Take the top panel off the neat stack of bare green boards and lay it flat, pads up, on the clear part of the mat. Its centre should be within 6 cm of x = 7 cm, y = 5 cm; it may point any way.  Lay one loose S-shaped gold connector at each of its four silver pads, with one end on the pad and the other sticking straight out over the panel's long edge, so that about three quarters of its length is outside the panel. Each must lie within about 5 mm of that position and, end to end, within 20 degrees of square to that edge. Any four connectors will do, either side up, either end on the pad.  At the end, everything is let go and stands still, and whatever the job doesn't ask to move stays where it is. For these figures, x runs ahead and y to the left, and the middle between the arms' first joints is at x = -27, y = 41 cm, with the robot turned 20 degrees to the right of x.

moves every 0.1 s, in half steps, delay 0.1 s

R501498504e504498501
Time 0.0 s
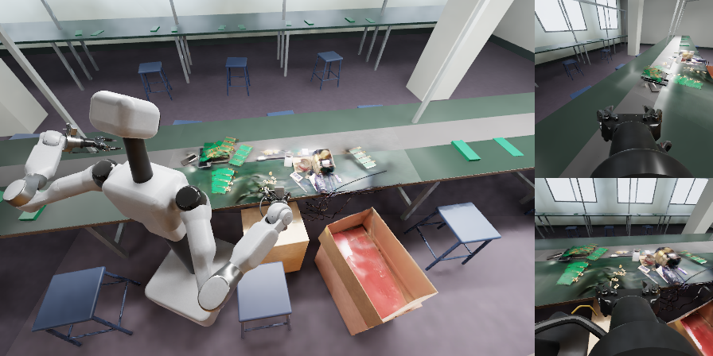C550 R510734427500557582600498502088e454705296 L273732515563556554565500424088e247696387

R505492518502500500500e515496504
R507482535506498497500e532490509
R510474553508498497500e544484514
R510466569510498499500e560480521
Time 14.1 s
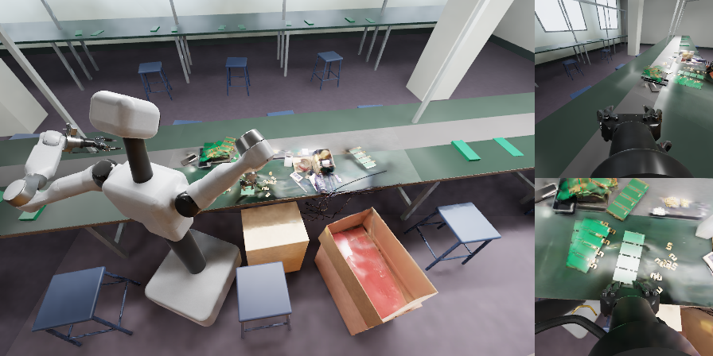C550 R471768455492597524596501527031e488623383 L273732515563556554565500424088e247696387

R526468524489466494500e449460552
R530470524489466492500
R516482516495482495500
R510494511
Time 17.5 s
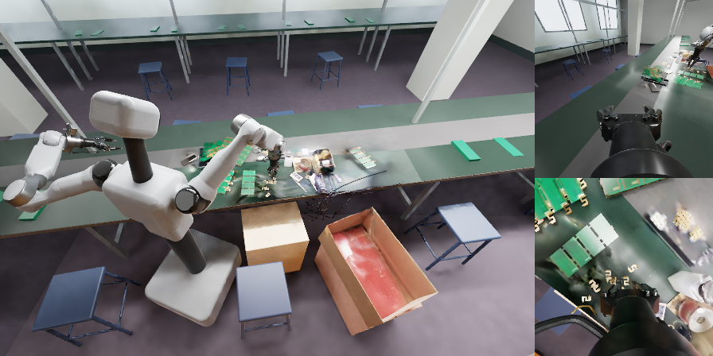C550 R509777485500600500562500579026e480638427 L273732515563556554565500424088e247696387

hold
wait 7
R500504500500500502483
R500504500500500502483
R500502498500500500488
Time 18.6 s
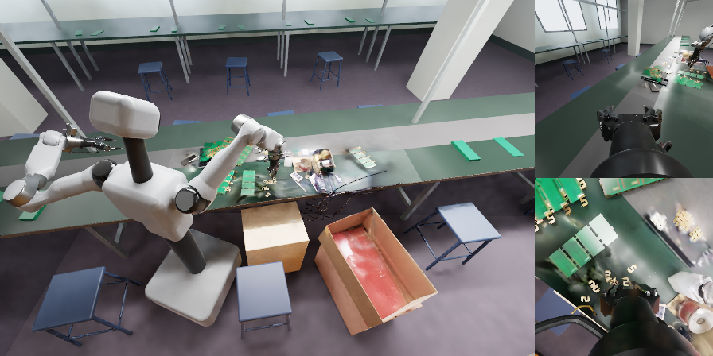C550 R509777485500600500561500579017e480638427 L273732515563556554565500424088e247696387

R502502498500500500495
R500490498500500500495
R500478498500500500495
R489464506500484500490
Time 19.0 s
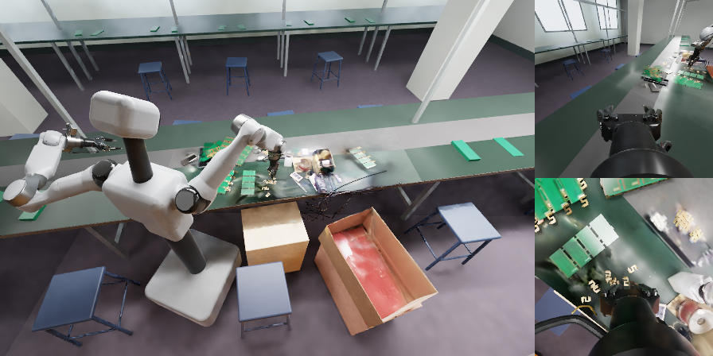C550 R508776485500600500561500579014e480637427 L273732515563556554565500424088e247696387

R479458511500468500490
R483472509500480500490
R494490503
hold
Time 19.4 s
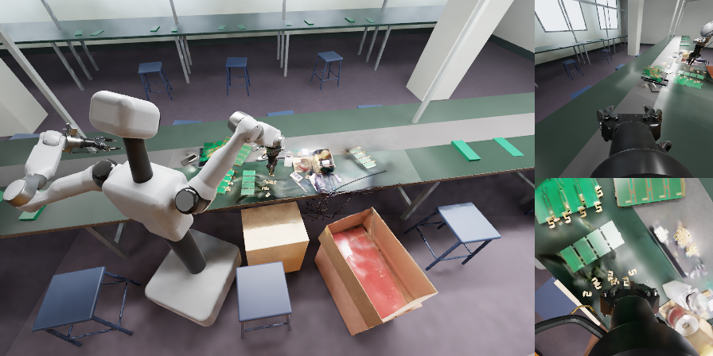C550 R506770487500600501550499587014e477634427 L273732515563556554565500424088e247696387

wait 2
R454504529500470498490e477502524
R358522578500418498490e437508564
R318532581498408502490e426514572
R396522534497454505490e461510538
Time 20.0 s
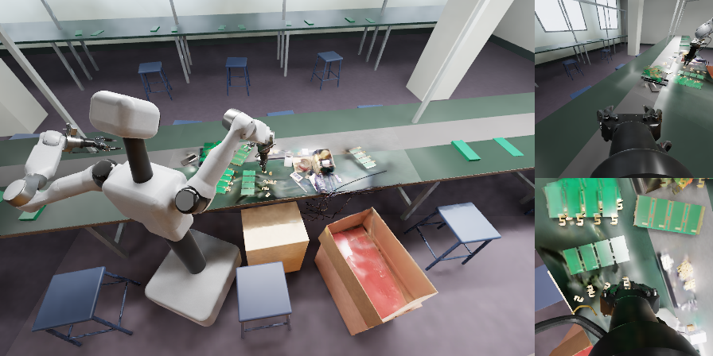C550 R488773497501600501516499599014e471634432 L273732515563556554565500424088e247696387

R484508500498492502490
R506500499
hold
hold
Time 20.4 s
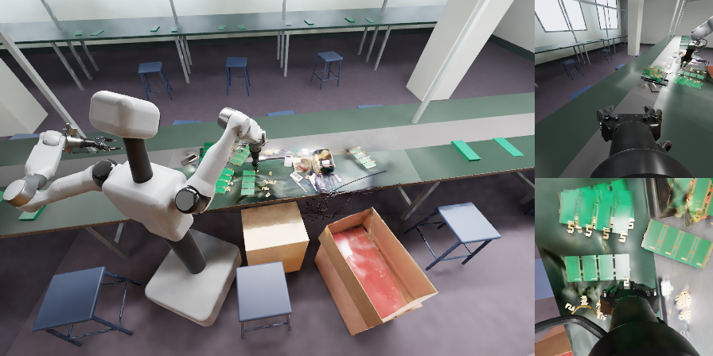C550 R481775499500600500504500600014e467636437 L273732515563556554565500424088e247696387

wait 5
R502504500
R502508500
R500510500
R500508502e529512488
Re529510488
R494500503
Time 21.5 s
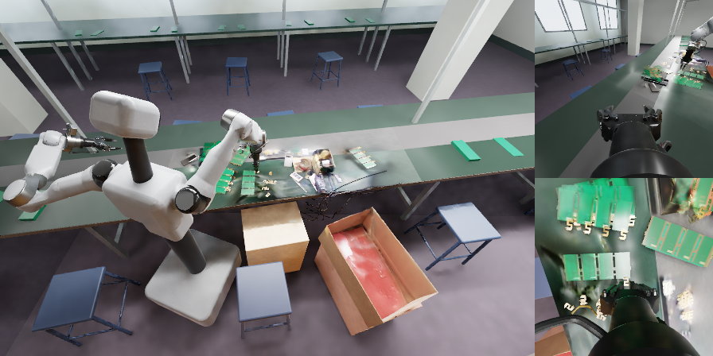C550 R481777499500600499504501600014e470637436 L273732515563556554565500424088e247696387

R494500503
hold
hold
hold
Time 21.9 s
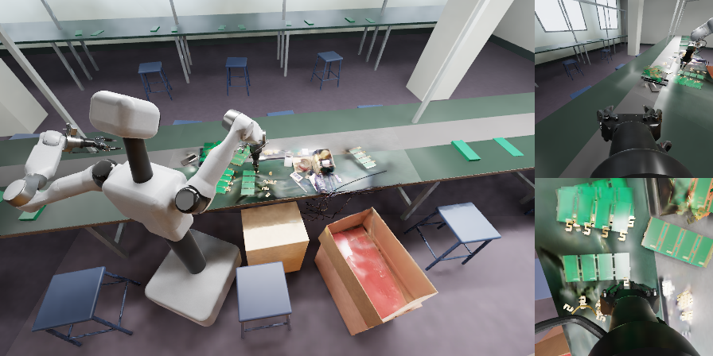C550 R481777499500600500504500600014e471638436 L273732515563556554565500424088e247696387

R500498500500502500514
R500498500500502500512
R498488498500500500509
R500478498e517494481
R506466489502484500500e523484466
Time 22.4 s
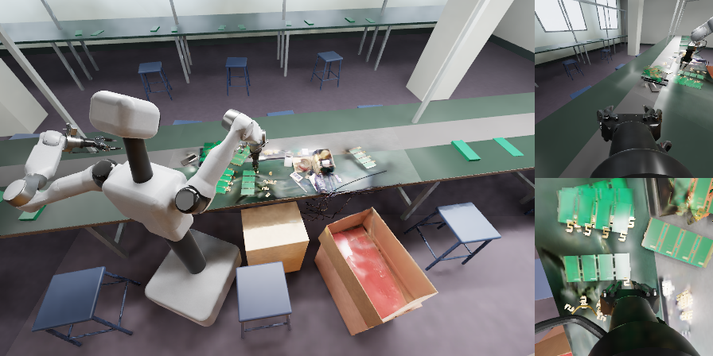C550 R481775499500600499504501600024e471637434 L273732515563556554565500424088e247696387

R509460478502468502500
R510458472500464500500
R514460470500464500500
R514460470500464500500
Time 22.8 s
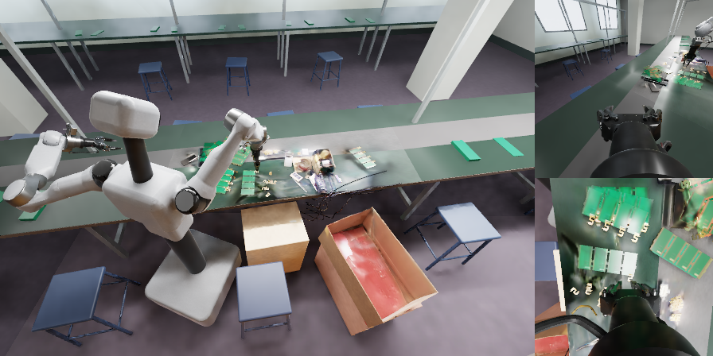C550 R482767494500600500481500598024e474632428 L273732515563556554565500424088e247696387

R514458470500466500500
R508476483500480500500e512486472
R503492493e510498486
hold
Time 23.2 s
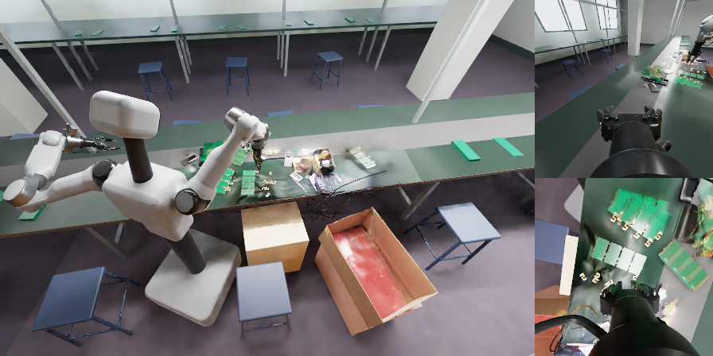C550 R485761490500600500462500592024e475627422 L273732515563556554565500424088e247696387

hold
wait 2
R508502497e503500495
R524506486502494498500e510498486
R542510470503488493500e517496475
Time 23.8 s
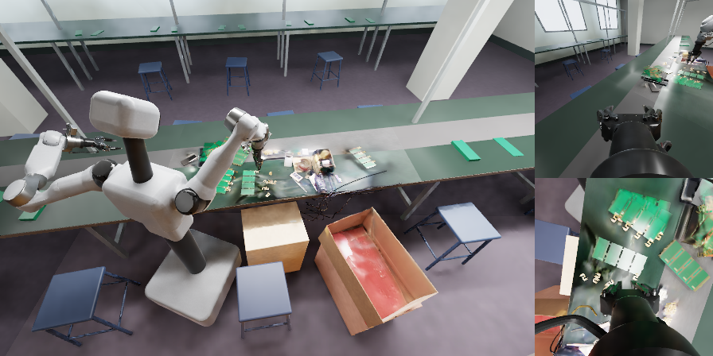C550 R486762489501600500461500592024e477628420 L273732515563556554565500424088e247696387

R553516450503484492500e521494467
R553520436501478494500e524494460
R547526424499474496500e528496455
R536528418498472500500e529498453
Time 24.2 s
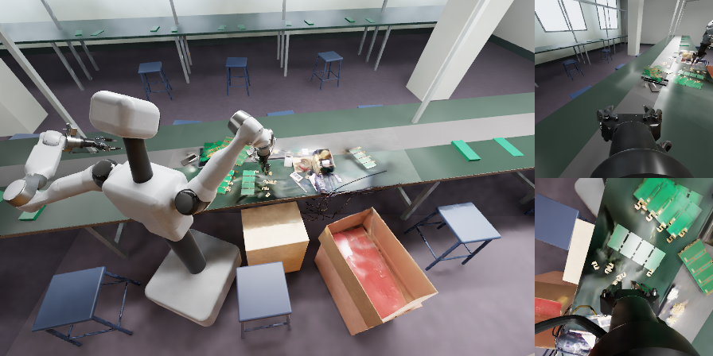C550 R497765479506600503447501585024e481627413 L273732515563556554565500424088e247696387

R521532412496472503500e527500452
R509532412495474505500e526502454
R493530414495476509500e522502456
R489524427495478509500e518502461
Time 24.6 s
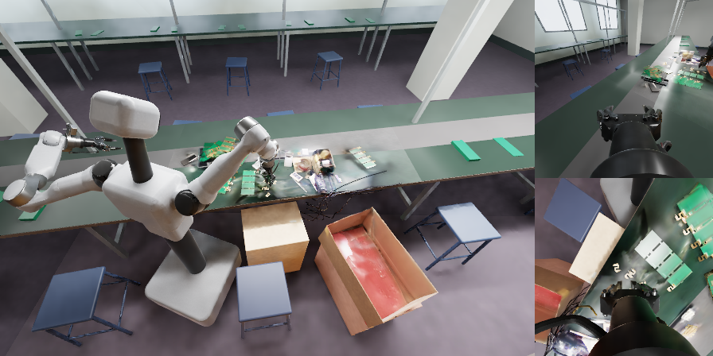C550 R501771462504600502430502572024e486627404 L273732515563556554565500424088e247696387

R485518442495484507500e514504472
R489512465499492504500e508502483
R494506485e503500493
R499500496
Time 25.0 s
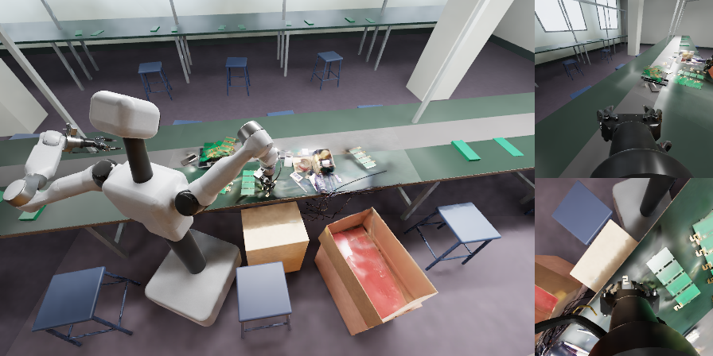C550 R499774452500600500423500564024e489627399 L273732515563556554565500424088e247696387

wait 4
R500504500
R502508500
R504510499
R502506502
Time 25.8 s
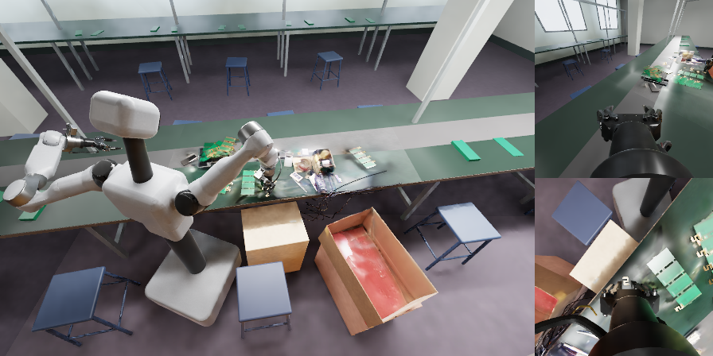C550 R499775452500600500423500564024e489628399 L273732515563556554565500424088e247696387

R500506502
R500508502
R500510502e494500517
R500506502e492498515
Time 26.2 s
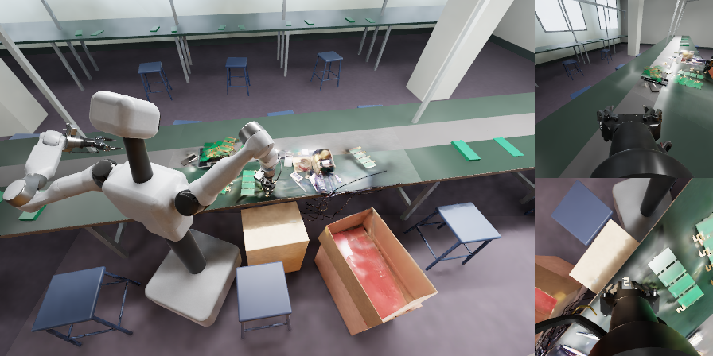C550 R499777452500600500424500564024e490628400 L273732515563556554565500424088e247696387

R504502499
hold
hold
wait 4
R502502500498500500484
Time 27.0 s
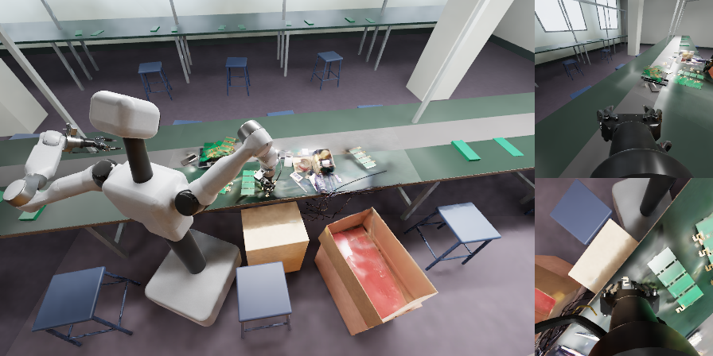C550 R499777452500600501423500564024e489628401 L273732515563556554565500424088e247696387

R502502500498500500484
R500502500500500500489
R498500500500500500495
R498488500500500500495
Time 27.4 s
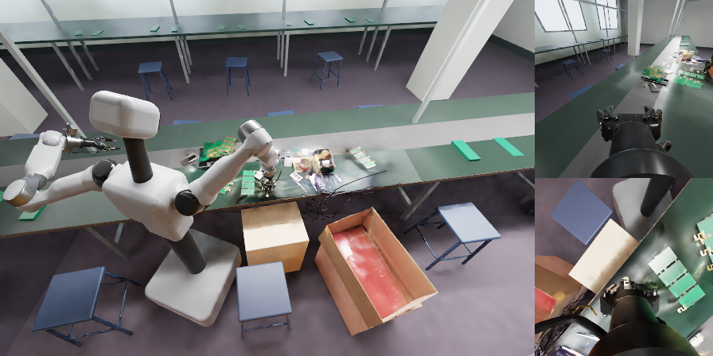C550 R500777452500600500424500564014e489628401 L273732515563556554565500424088e247696387

R498478500500498500495
R489466506500514500490
R477460509500532500490
R471458512500536500490e455462511
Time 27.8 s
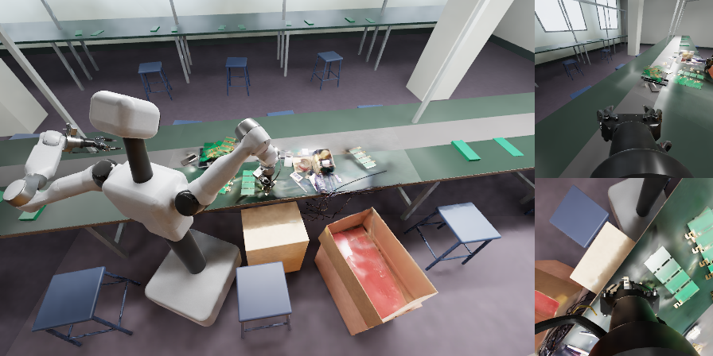C550 R498772453499600500430499571014e486625401 L273732515563556554565500424088e247696387

R471458512500536500490e457464510
R473458512498536498490
R473458510498536498490
R485476506500518498490
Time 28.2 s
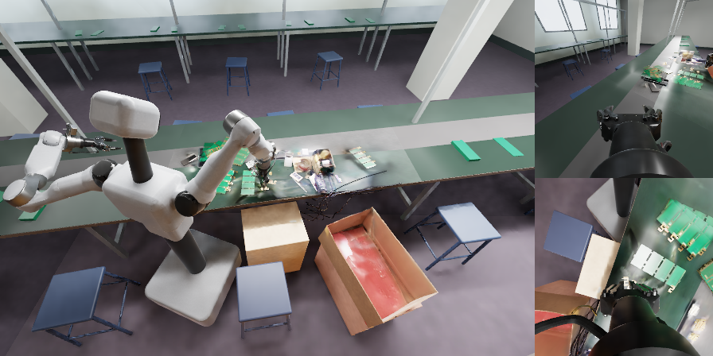C550 R492764455500600500453500588014e478618402 L273732515563556554565500424088e247696387

R494492503
hold
hold
hold
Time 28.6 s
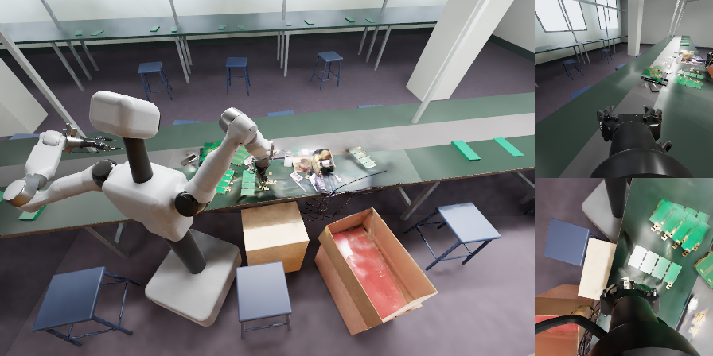C550 R491762456500600500457500590014e475616403 L273732515563556554565500424088e247696387

R493504507502506502490e503502504
R481518521504520501490e504510516
R466538529504538501490e509520531
R459550522502548502490e510526541
R459552508496550503490e508528541
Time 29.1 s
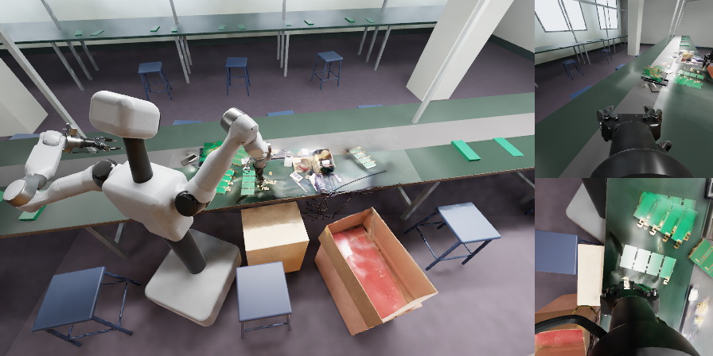C550 R487767461500600504478497597014e476618406 L273732515563556554565500424088e247696387

R463546495492544503490e508526537
R475530494494526501490e505518523
R489512496498510500490e501508508
R494502499
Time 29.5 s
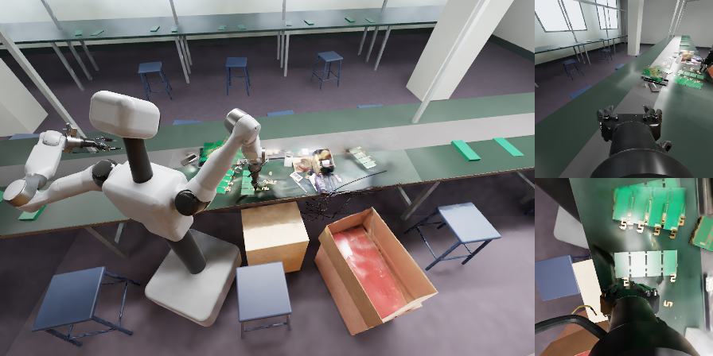C550 R481775461500600500504500600014e478623412 L273732515563556554565500424088e247696387

hold
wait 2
R500504500
R500508500
R502510500
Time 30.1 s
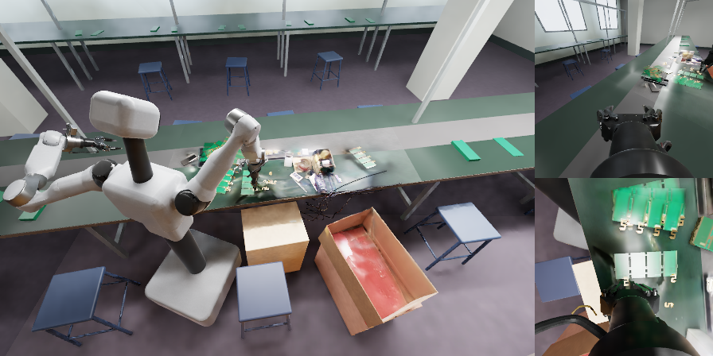C550 R480775461500600500505500600014e478623412 L273732515563556554565500424088e247696387

R502510500
R502504502
hold
hold
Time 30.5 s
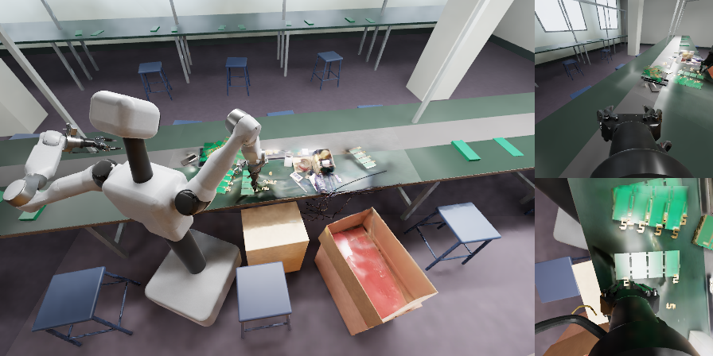C550 R480776460499600500505500600014e478624413 L273732515563556554565500424088e247696387

hold
R502500502500498500514
R500498502500498500512
R500488500500500500509
R500480500
R511468504500496500500
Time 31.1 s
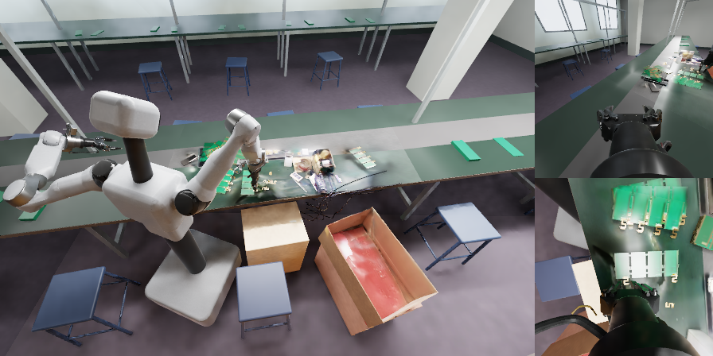C550 R481775461500600500504500600024e478623412 L273732515563556554565500424088e247696387

R523462507500494500500
R522474509
R509492505
hold
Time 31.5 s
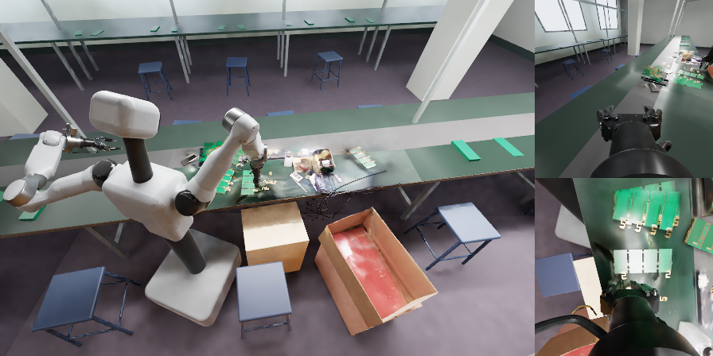C550 R484769462500600501502499600024e477621410 L273732515563556554565500424088e247696387

hold
R519510505498498500500e504510512
R551528517498494500500e510526529
R561534519e513530532
R536518511e507516517
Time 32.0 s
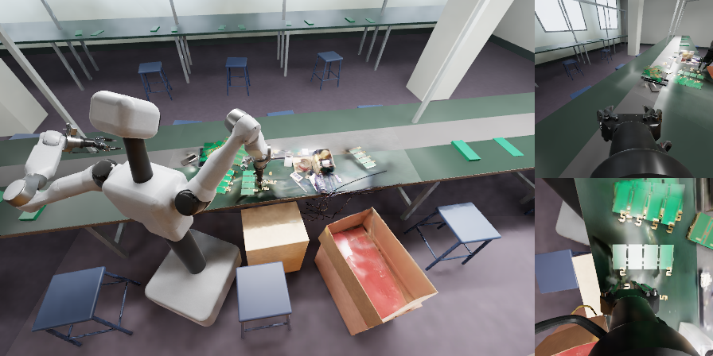C550 R489773464499600500499500600024e478623413 L273732515563556554565500424088e247696387

R510504502
hold
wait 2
R500504502
R502508502
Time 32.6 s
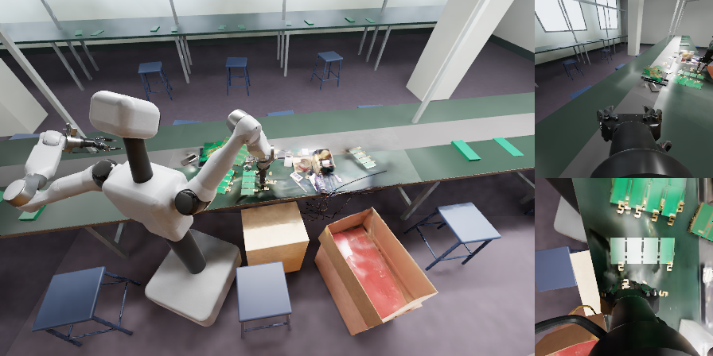C550 R492774464500600500499500600024e479625415 L273732515563556554565500424088e247696387

R502510500
R500510500
R500510500
R500508502
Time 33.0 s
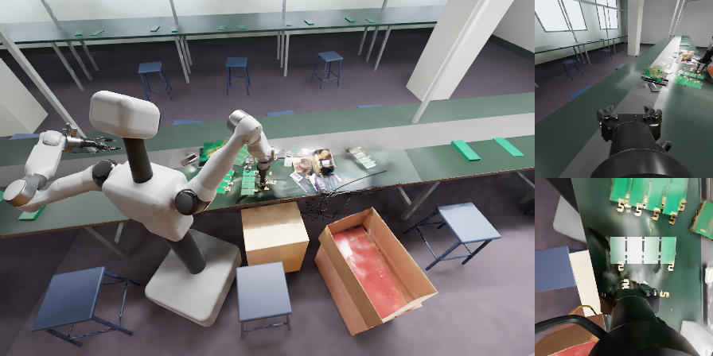C550 R492776464500600500499500600024e479626415 L273732515563556554565500424088e247696387

R500504502
hold
hold
hold
R500502502502500500484
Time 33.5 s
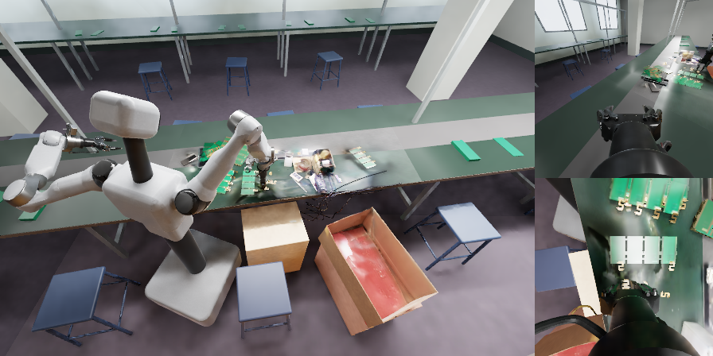C550 R493777464500600500499500600024e479627416 L273732515563556554565500424088e247696387

R500504500500500500484
R497504496500500500489
R498502498500500500495
R498484498500500500495
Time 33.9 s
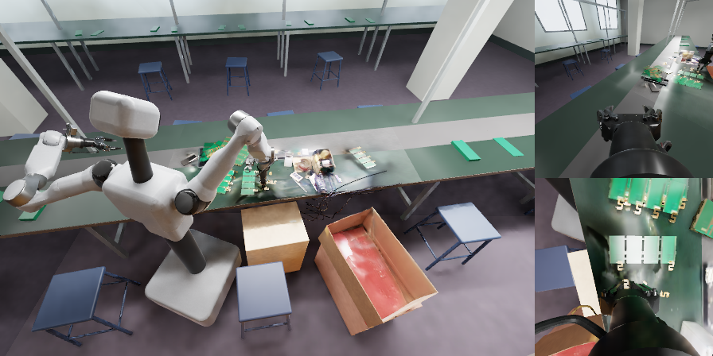C550 R493777465500600500499500600014e479626416 L273732515563556554565500424088e247696387

R498466498500500500495
R489456508
R478458515500502500490
R484476513
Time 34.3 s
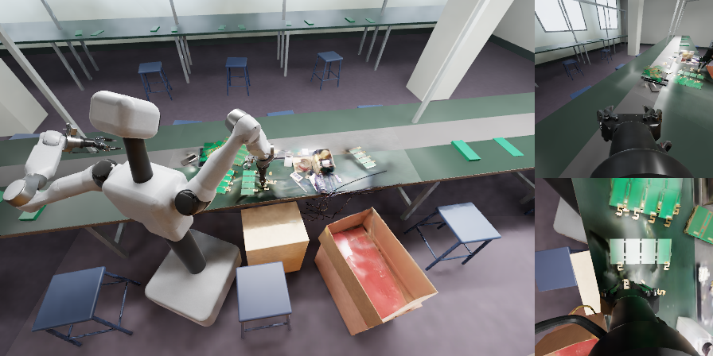C550 R491771465500600500500500600014e478623413 L273732515563556554565500424088e247696387

R495492505
hold
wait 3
R480510515500502500490e491504520
R437532542500506500490e478518554
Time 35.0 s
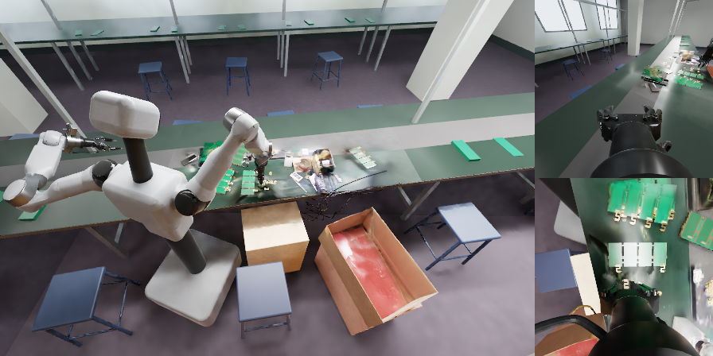C550 R489769467500600500501500600014e476622414 L273732515563556554565500424088e247696387

R424540546500506500490e475522560
R457522523e487514532
R491506505
hold
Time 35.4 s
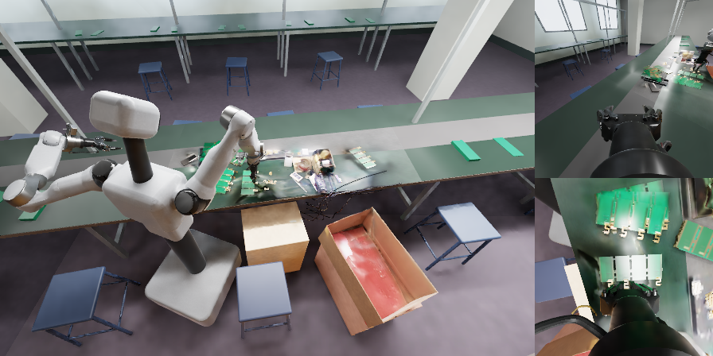C550 R479774473500600500504500600014e472625422 L273732515563556554565500424088e247696387

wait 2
R500504502
R500508502
R500510502
R498508502
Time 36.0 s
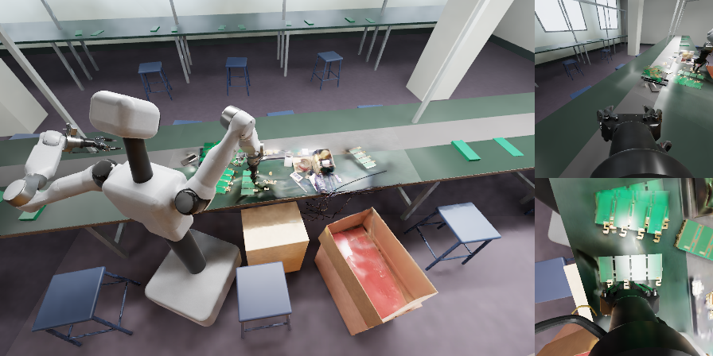C550 R479775473500600500504500600014e473626422 L273732515563556554565500424088e247696387

R500504502
Re510504497
Re509504495
hold
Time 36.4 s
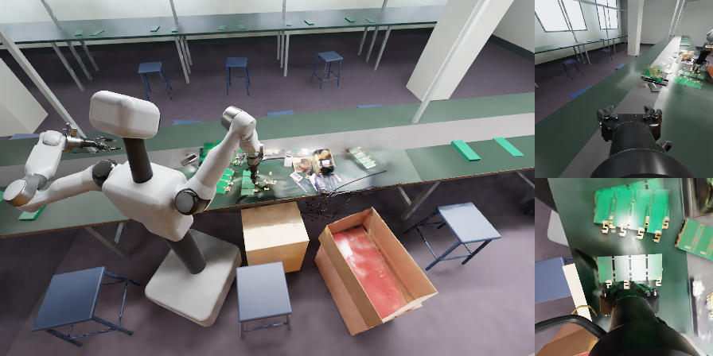C550 R479776474500600500504500600014e473626422 L273732515563556554565500424088e247696387

hold
hold
R500500498500500500514
R500498498500500500512
R500488500500500500509
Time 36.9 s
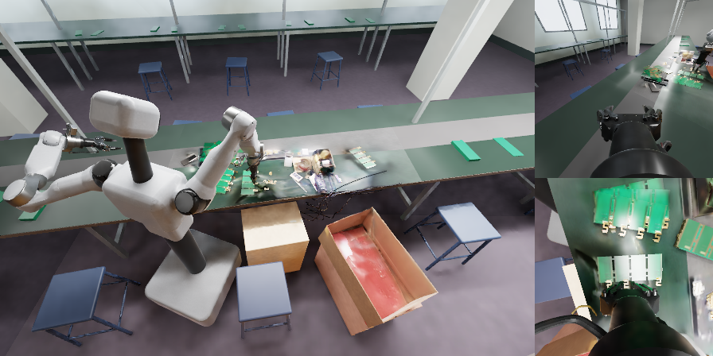C550 R479776474500600500504500600019e474626422 L273732515563556554565500424088e247696387

R500478500
R513466504500516500500
R523460507500532502500
R524474509502522500500
